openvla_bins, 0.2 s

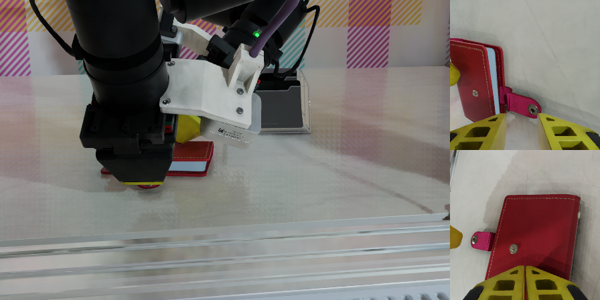R -44 -18 618, -59 77 -25, -18 17 97, 0. L -66 7 528, 6 63 78, -3 78 -63, 23. Camera 197, 0 -95 -30

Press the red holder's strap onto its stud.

125 129 128 128 127 124 0 128 129 129 128 128 128 60
